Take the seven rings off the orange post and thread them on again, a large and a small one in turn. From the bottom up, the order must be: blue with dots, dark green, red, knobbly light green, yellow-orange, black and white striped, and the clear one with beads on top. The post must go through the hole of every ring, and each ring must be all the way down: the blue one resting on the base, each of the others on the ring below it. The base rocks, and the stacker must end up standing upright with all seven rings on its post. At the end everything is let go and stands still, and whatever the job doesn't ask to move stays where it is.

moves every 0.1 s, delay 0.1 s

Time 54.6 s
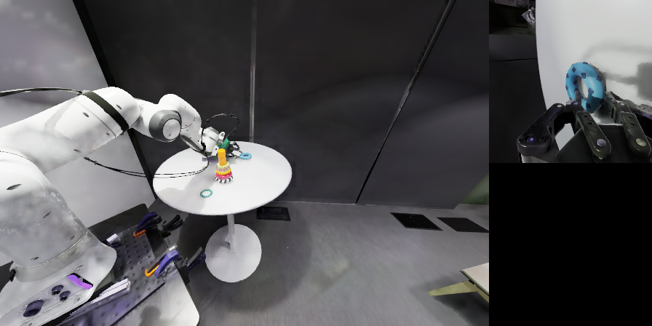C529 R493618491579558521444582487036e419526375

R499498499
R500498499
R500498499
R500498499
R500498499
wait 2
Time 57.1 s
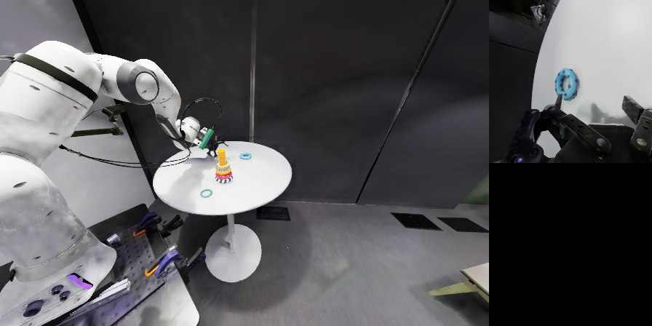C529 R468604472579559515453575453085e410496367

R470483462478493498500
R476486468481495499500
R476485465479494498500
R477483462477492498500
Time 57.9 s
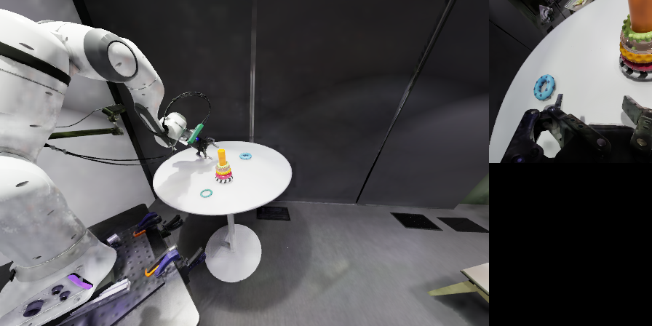C529 R457598453581558505466554423085e403482359

R485480455473490498500
R488479454472490497500
R491479455473491497500
R492483467480493498500
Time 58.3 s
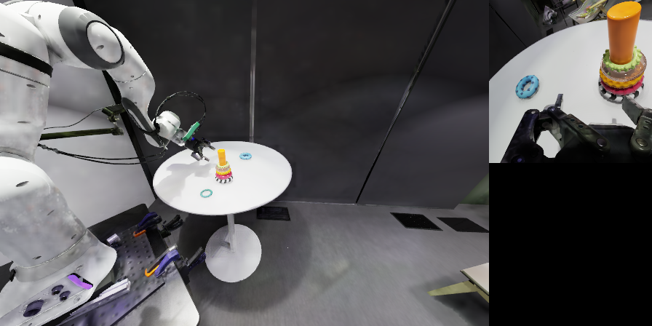C529 R454594440583555499477534409085e400476353

R493485472482494499500
R495487476484495500500
R496488479485496500500
R496488482486496500500
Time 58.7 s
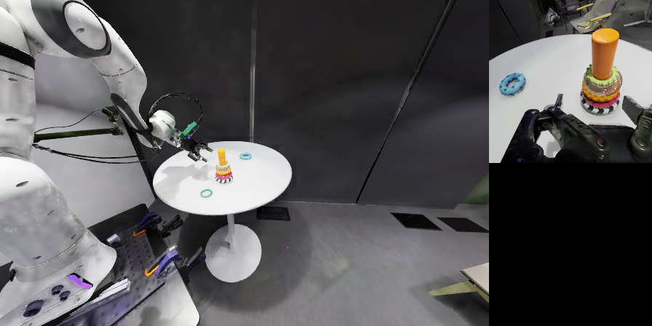C529 R454591430585553496484519403085e398472349

R496490490490498500500
R496491492491498501500
R496492494492499501500
R497492494492499501500
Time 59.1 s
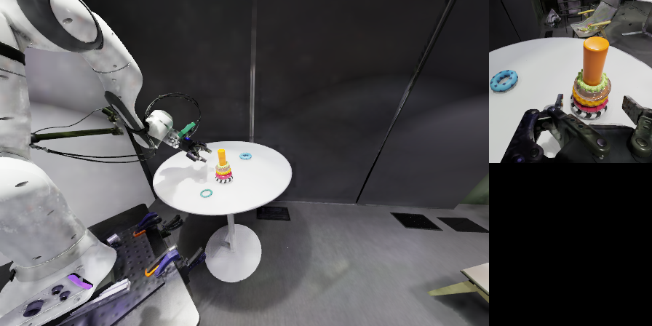C529 R454590426586551495488510401085e397470346

R497492494492499501500
R497492496493499501500
R496492496493499501500
R496492497493499501500
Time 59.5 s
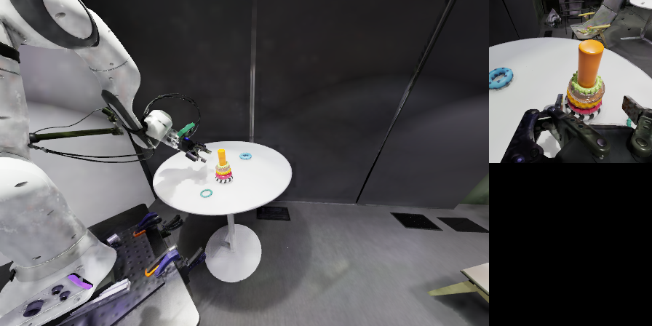C529 R454589423586551494490505401085e396469344

R496493499495500501500
R496494501496501501500
R496494503497501501500
R496495504497501501500
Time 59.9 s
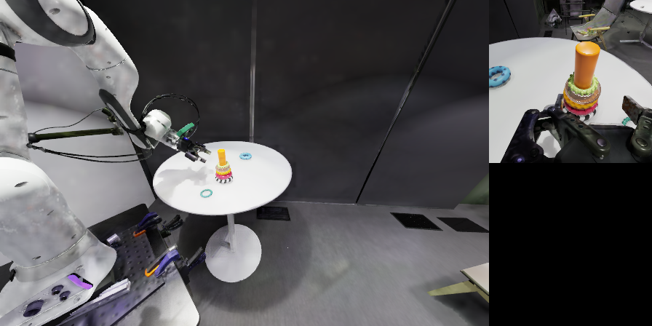C529 R454589421586550494492503400085e395468343

R496495505497501501500
R496495505497501501500
R497495506
R499496507
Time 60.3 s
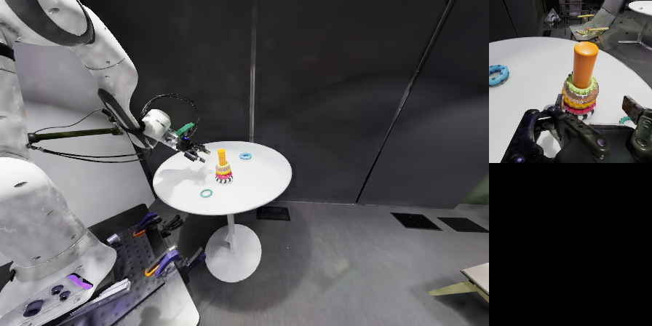C529 R453588421586550493491501400085e395468343

R501498506
R501501504
R501503502
R500504501
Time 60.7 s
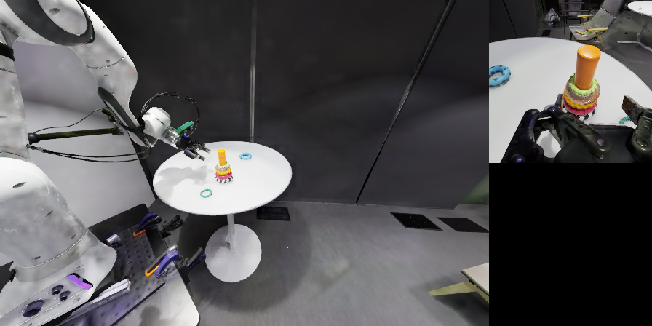C529 R453586422586551492491500400085e395468343

R500504501
R500504501
R500503501
R500502501
hold
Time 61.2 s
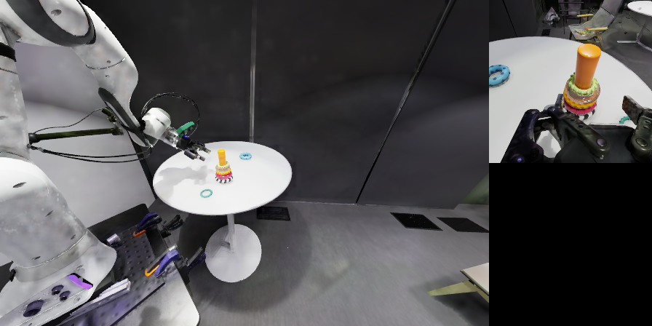C529 R453587422586551492491500400085e395468343

hold
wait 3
R507503500
R514506499
R526511499
